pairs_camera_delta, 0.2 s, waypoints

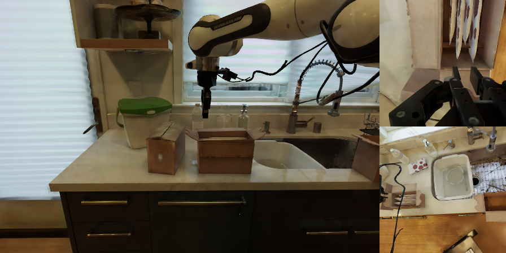R 61 -49 821, -1 94 34, 1 35 -94, 22. Camera 434, 0 -95 -30

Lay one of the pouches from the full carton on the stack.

position x=+3 y=+56 z=+11 rotation rx=+2.9 ry=+0.8 rz=-0.5 grip=-1
